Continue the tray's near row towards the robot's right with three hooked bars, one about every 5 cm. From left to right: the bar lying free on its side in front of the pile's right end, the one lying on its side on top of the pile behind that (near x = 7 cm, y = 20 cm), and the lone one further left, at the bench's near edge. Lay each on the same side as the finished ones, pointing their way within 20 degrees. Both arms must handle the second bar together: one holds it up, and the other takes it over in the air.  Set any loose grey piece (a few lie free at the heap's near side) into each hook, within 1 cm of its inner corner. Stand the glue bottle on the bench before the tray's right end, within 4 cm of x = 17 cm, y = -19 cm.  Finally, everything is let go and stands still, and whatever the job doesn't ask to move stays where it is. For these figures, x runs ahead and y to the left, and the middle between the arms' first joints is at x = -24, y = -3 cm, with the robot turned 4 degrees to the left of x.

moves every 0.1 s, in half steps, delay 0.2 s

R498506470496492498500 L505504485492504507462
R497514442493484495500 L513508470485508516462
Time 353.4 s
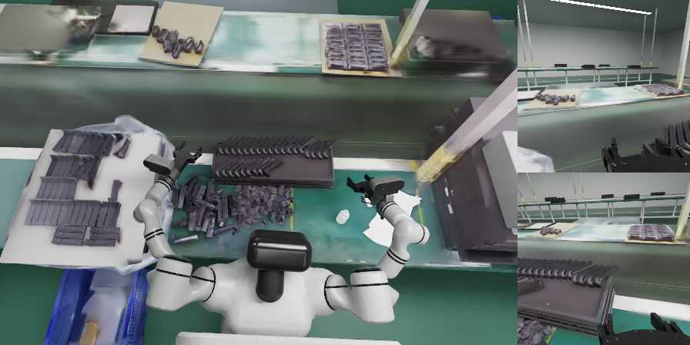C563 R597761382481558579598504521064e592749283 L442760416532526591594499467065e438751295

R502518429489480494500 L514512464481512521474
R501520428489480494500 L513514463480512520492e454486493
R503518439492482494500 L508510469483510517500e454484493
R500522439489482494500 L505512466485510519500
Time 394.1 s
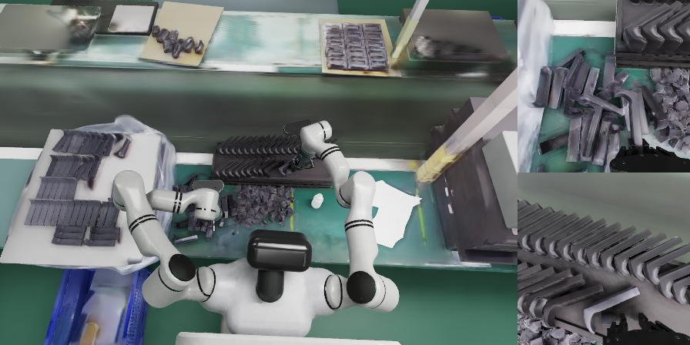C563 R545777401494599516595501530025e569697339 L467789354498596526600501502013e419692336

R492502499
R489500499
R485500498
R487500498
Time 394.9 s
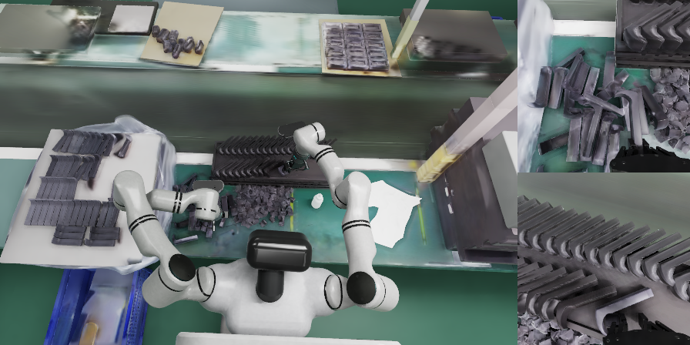C563 R540778400494599516595501530025e566697339 L467789354498596526600501502013e419692336

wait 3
R503492500 L524488506500512497490
R507484502 L545474512500524497490
R507474502 L560464520502530496490
R504470502 L561462518500534494490
R501478502 L537474513502520496490
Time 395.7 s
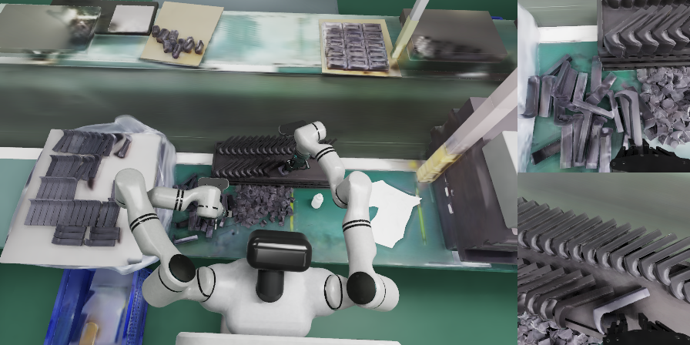C563 R541777400495599516596500530025e566697339 L473786355502597526600500490013e420690337

R499474498 L533476514502520496490
R499464496501496502500 L543472513502532496490
R495454494504492502500 L553466518503534492490
R496456490504492502500 L547470515503534492490
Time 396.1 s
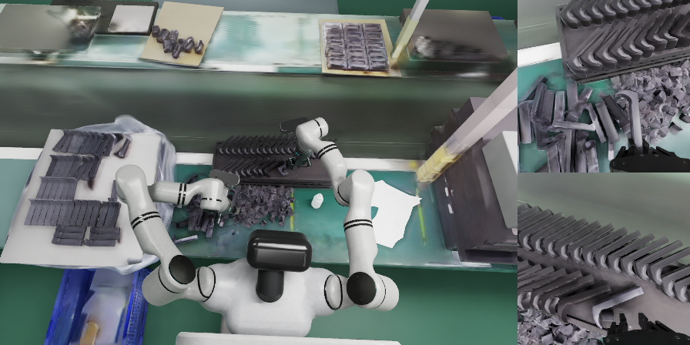C563 R541771400495599516595500530025e568694339 L482781358510596525595498470013e422686338

R494458484504490502507 L543472513503534492490
R493460482504488502507 L540474513503534492490
R492464478505484503505 L537476513503534492490
R489466475505484503500 L535476512503534492490
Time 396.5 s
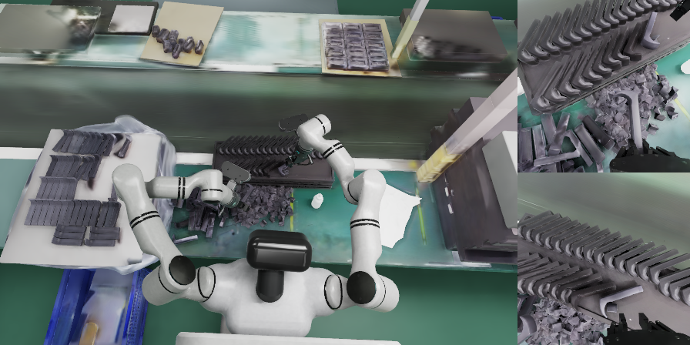C563 R540763398493598519593500537028e574692339 L491775360522595523583494445013e422683337

R489468472505484503500 L532478509502534493490
R489470472505484503500 L529480509503534492490
R491474471505484503500 L528482508503534492490
R489474469507484502500 L527484506503532492490
